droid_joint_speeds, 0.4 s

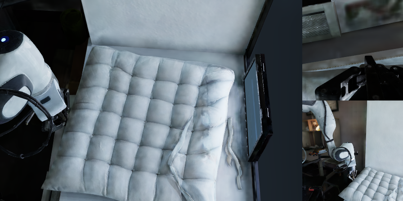R joints 38 28 -15 -139 -9 169 72, 462 180 27, 10 -9 -99, 63 77 0, 0. Camera 489 -296 920, 21 43 -88, 90 -43 0

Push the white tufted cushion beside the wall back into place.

[0.01, 0.00, -0.01, 0.00, 0.01, 0.00, 0.00, 1.00]
